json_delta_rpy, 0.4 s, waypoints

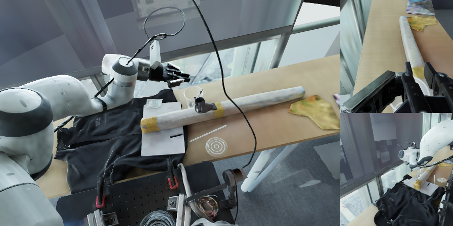R 681 -260 224, -7 -91 -41, -100 8 1, 24. Camera 44 -160 829, 61 0 -79, -16 -98 -12

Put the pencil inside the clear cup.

{"done": true}
